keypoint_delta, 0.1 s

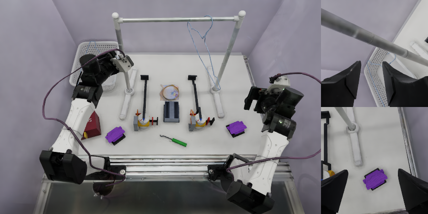R 416 681 423, 10 50 86, 99 0 -12, 86. L -200 595 592, 40 16 90, 49 80 -35, 39. Camera 956, 0 87 50, 100 0 0

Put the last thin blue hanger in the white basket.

R500500500 L528476480524474493505478497
